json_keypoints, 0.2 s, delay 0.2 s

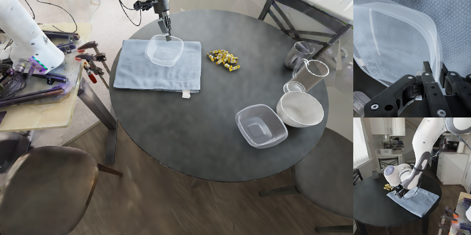R 582 82 80, 20 -52 -83, 30 84 -46, 16. Camera 559 -665 659, 4 45 -89, 100 -8 1
{"arm": {"points": [558.9, 144.6, 179.9, 577.0, 66.5, 88.8, 588.0, 96.9, 72.2]}}

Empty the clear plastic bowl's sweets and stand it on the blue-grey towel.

{"arm": {"points": [548.8, 155.8, 151.3, 569.8, 81.8, 58.7, 574.6, 98.5, 48.5]}}
